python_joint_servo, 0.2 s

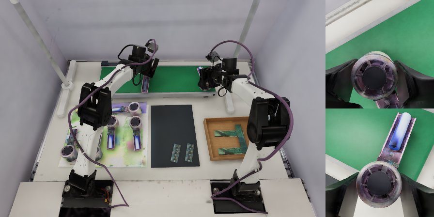R joints 4 110 80 -10 -21 -11, 503 -207 107, 67 41 -62, 46 -88 -8, 59. L joints -21 136 116 -19 3 7, 591 87 91, 71 -32 -62, -45 -89 -6, 59. Camera -113 9 851, 52 0 -86, 2 -100 2
right.servo_j([0.077, 1.926, 1.389, -0.173, -0.362, -0.192])
right.gripper.move(0.059)
left.servo_j([-0.360, 2.372, 2.032, -0.328, 0.051, 0.118])
left.gripper.move(0.059)

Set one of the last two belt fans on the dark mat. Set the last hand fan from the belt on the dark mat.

right.servo_j([0.161, 1.688, 1.224, -0.187, -0.266, -0.100])
right.gripper.move(0.018)
left.servo_j([-0.445, 2.133, 1.802, -0.302, -0.045, 0.040])
left.gripper.move(0.018)
